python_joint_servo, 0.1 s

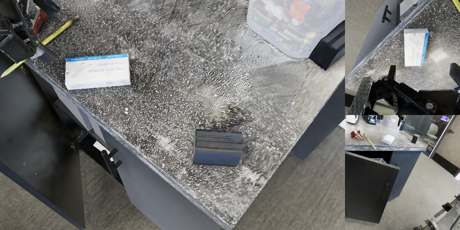R joints 16 46 -4 -74 -24 133 68, 804 115 116, 30 -26 -92, 66 75 0, 83. Camera 667 -254 535, 34 31 -89, 68 -74 1
arm.servo_j([0.272, 0.803, -0.075, -1.289, -0.423, 2.321, 1.191])
arm.gripper.move(0.083)

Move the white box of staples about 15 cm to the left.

arm.servo_j([0.270, 0.814, -0.073, -1.273, -0.422, 2.315, 1.188])
